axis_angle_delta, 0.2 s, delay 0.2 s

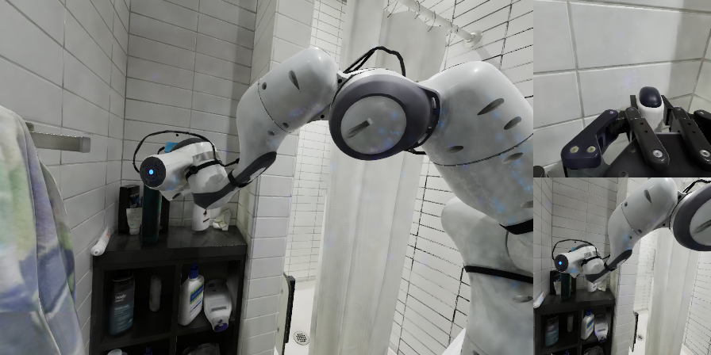R 759 304 503, 82 -57 -9, -57 -82 1, 33. Camera -23 520 583, 84 -54 -7, -53 -84 10

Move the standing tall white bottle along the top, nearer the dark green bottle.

position: 1.0 0.1 -1.1; rotation: -0.66 0.75 -0.07 0.1; gripper: 0.0
